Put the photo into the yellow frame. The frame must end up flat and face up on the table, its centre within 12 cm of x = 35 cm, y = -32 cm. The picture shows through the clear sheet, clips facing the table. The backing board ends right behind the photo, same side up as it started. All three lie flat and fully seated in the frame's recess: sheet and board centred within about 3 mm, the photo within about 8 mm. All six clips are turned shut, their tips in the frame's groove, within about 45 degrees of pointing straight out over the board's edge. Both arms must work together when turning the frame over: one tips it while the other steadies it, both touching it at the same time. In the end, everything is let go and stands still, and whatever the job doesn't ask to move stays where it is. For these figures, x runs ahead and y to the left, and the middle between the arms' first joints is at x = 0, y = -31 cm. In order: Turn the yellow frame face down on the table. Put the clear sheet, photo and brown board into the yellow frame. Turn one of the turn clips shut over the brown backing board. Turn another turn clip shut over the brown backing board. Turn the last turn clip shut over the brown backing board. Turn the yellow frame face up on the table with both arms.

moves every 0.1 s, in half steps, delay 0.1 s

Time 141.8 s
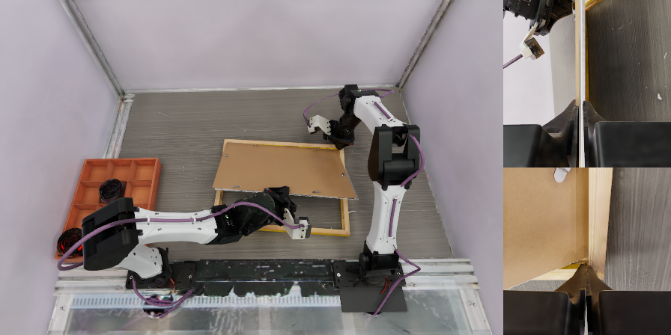C560 R572732399475597504509498600000 L523699342575538554492586449005

R496510495 L506498498498502501514
R496510495 L504498499
R497502497 L499504498496500501508
R496494501 L485526500494496507500
R485480510 L476550499485494510509
R473466519499500503500 L474562495478494511511
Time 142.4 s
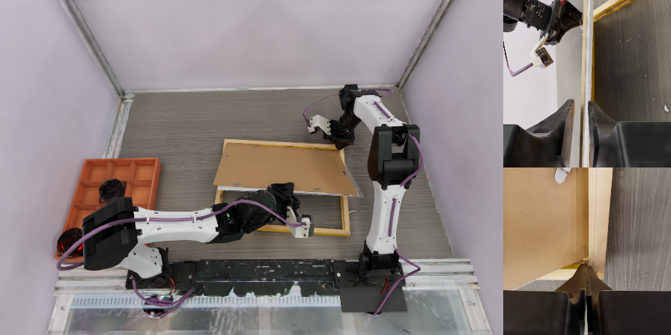C560 R572732399475597503509499600000 L525695342578534552495586450016

R448466531503500503500 L474574493473494513521
R420464542510502503500 L472584490467494515513
R414464549516502502500 L471586488469494519509
R409464553518504502500 L469590487467492520510
R413466556520506503500 L467588487469492521510
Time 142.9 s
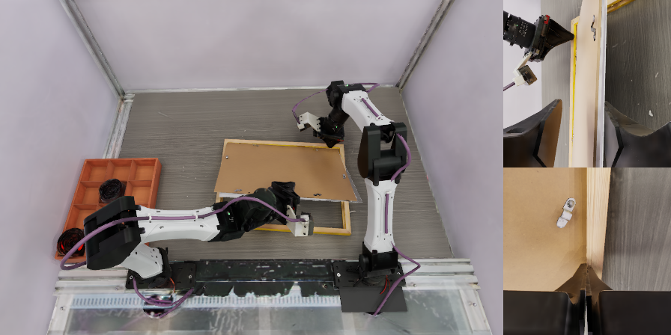C560 R562732401476597498507504600000 L526699341580538547496581441040

R416466564520508503500 L466588490469492521507
R414470564520508503500 L466588490471492520505
R409472564522506502500 L465586488473492519505
R421474555520506501500 L465582488477492518500
R436490545517506500500 L464586484478492520500
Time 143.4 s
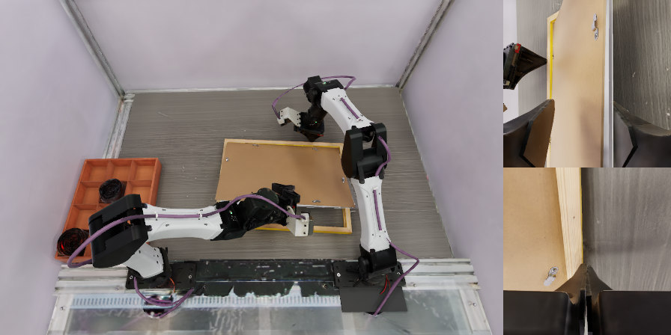C560 R546733409475597502507500600000 L527706340579544542495574433053

R453500540517508500500 L461592483478492520500
R477502529517508500500 L460598481476492520505
R485502523520508501500 L458604480476492520505
R488494509518506502500 L456600481478492520506
R488490496517506500500 L456594481479492517500
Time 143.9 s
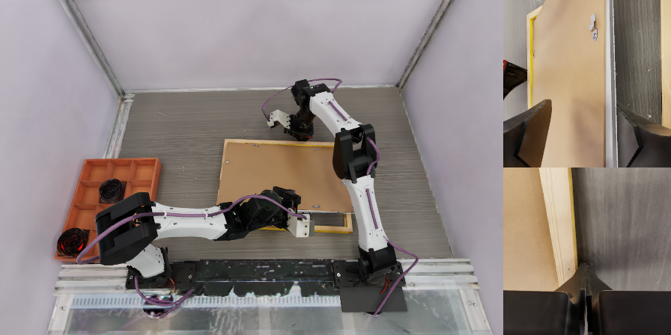C560 R540737410475597504508498600000 L527712338578549538493568427058

R488490498513504499500 L455578485483492517500
R489488494508504499500 L457568494487492516500
R487488490504504500500 L458560502489492515500
R487488488 L458560508489492515500
R487488490 L458560513491492516500
